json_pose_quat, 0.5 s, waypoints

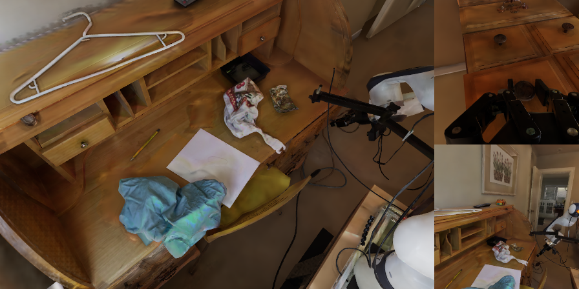R 387 -533 62, 59 13 -79, 13 96 26, 32. Camera 308 364 1054, 35 -38 -86, -74 -67 0
{"arm": {"position": [0.387, -0.533, 0.062], "rotation": [0.304, 0.105, 0.941, 0.104], "gripper": 0.032}}

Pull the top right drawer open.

{"arm": {"position": [0.271, -0.515, 0.057], "rotation": [0.292, 0.099, 0.946, 0.101], "gripper": 0.000}}
